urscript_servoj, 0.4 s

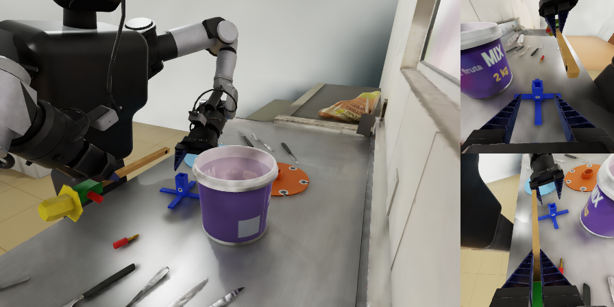R joints -55 -103 57 -135 43 -50 29, 199 -130 134, -16 71 -68, 98 3 -20, 14. L joints 91 137 46 -126 50 -34 88, 242 77 65, 14 -93 -35, -99 -15 0, 70. Camera 666 -477 424, -42 81 -41, 89 46 0
servoj([-0.9639, -1.8059, 1.0035, -2.3494, 0.7496, -0.8727, 0.5029]) # right
rq_move(221) # right
servoj([1.5876, 2.3847, 0.8109, -2.1925, 0.8777, -0.5932, 1.5421]) # left
rq_move(82) # left

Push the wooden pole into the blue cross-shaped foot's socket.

rq_move(255) # right
servoj([1.6648, 2.4622, 0.8813, -2.1622, 0.9683, -0.5721, 1.6205]) # left
rq_move(132) # left
